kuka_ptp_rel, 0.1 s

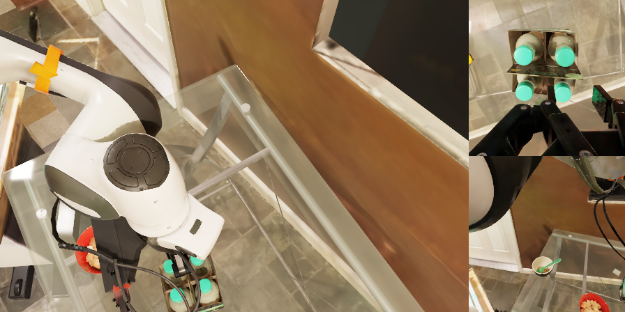R joints -40 34 12 -79 -9 115 -42, 618 -381 231, 0 -5 -100, -28 96 -5, 44. Camera 708 -571 971, 3 45 -89, 100 -6 0

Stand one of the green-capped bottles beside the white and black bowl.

PTP_REL {A1 0.33, A2 0.93, A3 -0.14, A4 1.66, A5 -0.15, A6 -0.97, A7 0.32}
GRIP(43.9)
